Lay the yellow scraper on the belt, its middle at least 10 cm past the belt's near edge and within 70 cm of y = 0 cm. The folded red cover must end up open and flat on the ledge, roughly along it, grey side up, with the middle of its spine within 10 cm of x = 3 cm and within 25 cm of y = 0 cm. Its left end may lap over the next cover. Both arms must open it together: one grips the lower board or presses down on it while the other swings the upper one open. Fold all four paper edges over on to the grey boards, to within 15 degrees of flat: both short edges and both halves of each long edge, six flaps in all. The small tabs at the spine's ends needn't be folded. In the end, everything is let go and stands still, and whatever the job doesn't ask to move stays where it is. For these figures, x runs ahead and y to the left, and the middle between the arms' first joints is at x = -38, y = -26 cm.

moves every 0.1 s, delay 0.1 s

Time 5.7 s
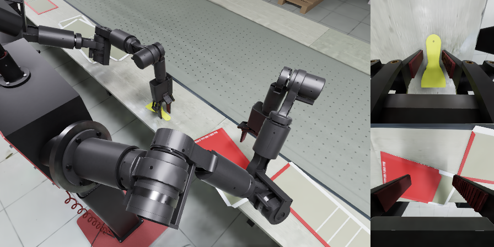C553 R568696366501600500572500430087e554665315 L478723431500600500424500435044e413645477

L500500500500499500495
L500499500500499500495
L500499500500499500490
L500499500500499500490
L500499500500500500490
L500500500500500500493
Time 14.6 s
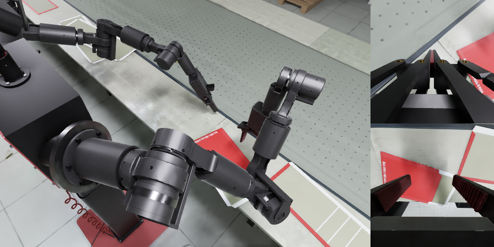C553 R568696366501600500572500430087e554665315 L540716421552584483508475403000e419637469

L499505428486492500500e504507476
L496504432486493500500e503507478
L493502434486494500500e501507480
L492502440487495501500e501506481
L492501446489495502500e501504481
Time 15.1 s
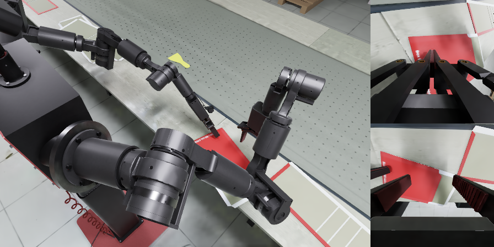C553 R568696366501600500572500430087e554665315 L539718390554579471521453414000e421640460

L491499450489496502500e501504483
L491499455490497501500e500504487
L492500464492497502500e500503488
L493499472494498502500e500502490
L494498478496499501500e500501493
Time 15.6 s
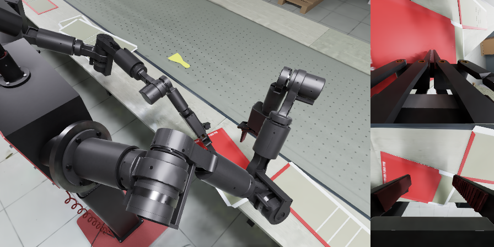C553 R568696366501600500572500430087e554665315 L534717369554575461529440425000e421642453

L497499488498500500500e500501497
L499500495e500501499
hold
hold
hold
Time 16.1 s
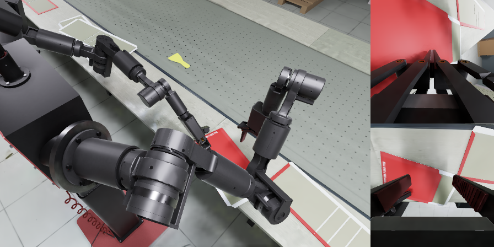C553 R568697366501600500572500430087e554665314 L533717366554574460529439426000e421642452

hold
R500501499500499500500e500500499
R500504495499496501500e500502495
R500508490499492502500e500503490
R500511486499489502500e500505485
R499514481498487503500e500505481
R499516477498484504500e499505477
R499518474498482504500e499505474
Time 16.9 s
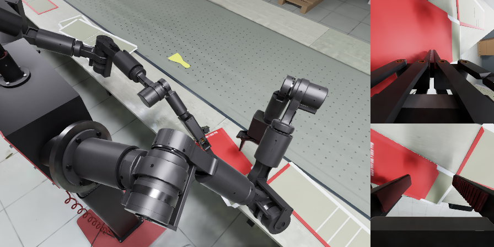C553 R567702358496600497586502450087e554667307 L533717366554574460529439426000e421642452

R498519471498480505500e499505471
R497518469498479506500e498504469
R496518467498479506500e498502468
R496517466499478506500e497502466
R496515465500478506500e496500466
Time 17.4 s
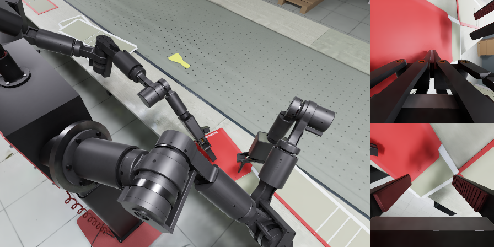C553 R565712342488599491599511489087e553668291 L533717366554574460529439426000e421642452

R495513466500479507500e496499468
R494512467500480507500e496497469
R494510469501481506500e496496471
R495508471501482506500e496496473
R495507474501484505500e496495477
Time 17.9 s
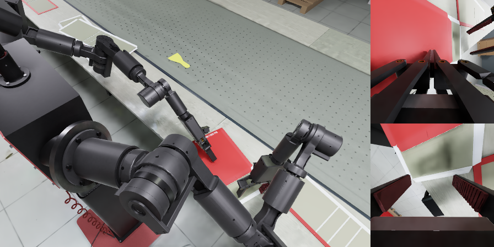C553 R562718324479597486592524532087e551667276 L533717366554574460529439426000e421642452

R495505478501487504500e496495480
R496504483501489504500e497496484
R498503487501492503500e498496488
R499501492500496502500e499498493
R499500497e500499497
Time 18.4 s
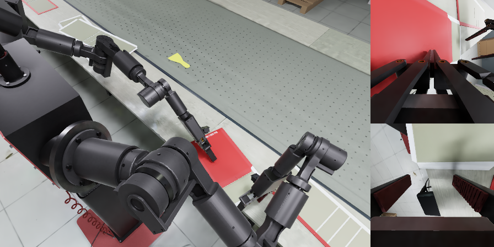C553 R561719318476596485585528545087e550666269 L533717366554574460529439426000e421642452

hold
hold
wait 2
R500501500500500500460 L500501500
R501502501500500500460
R501502502500500500460 L499502500
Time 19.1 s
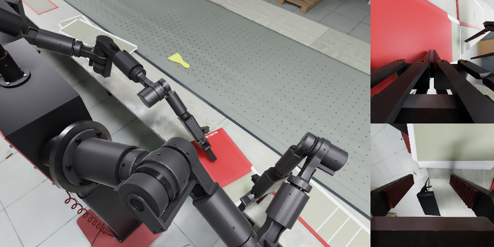C553 R561719318476596485584529545059e550665268 L533717366554574460529439426000e421641452

R501502502500500500460e504493494 L500502500e504491503
R501502501500500500460e505491492 L500503500e505489503
R501501500500499500475 L501501502
R501501501500499500493 L500502501
R501502501 L500502500
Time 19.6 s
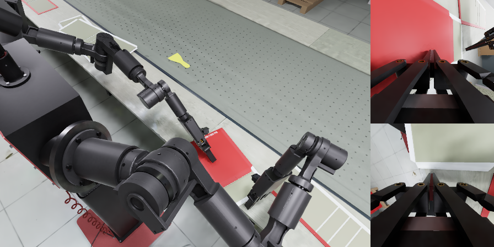C553 R562720319476596485584528546000e552663267 L533718366554574460529439426000e422639452

R501502502 L500502500e503492501
R501502502 L500502500e504490502
R500502501e503494495 L501502502
R500502500e503494494 L501502501
R500502498 L500502500
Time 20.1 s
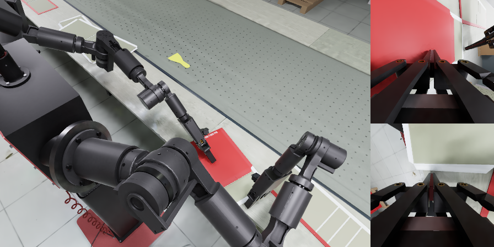C553 R562721319476596485584528547000e552662267 L533719366554574460529439426000e423637453

R500503499 L500503500
R500503500 L500503500e503492500
R500503500 L500503500e504490500
R500500500 L500500500
R500500500 L500500500
